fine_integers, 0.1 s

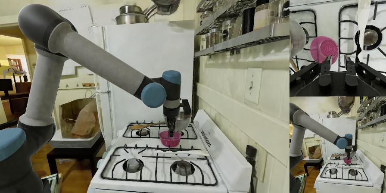R 613 132 108, 8 25 -97, -29 -92 -26, 32. Camera 372 -487 429, 18 96 -21, 98 -19 -4
61259,13191,10844,-28490,4446,-608,3233

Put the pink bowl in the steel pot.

61363,13395,9729,-28497,4448,-597,3272
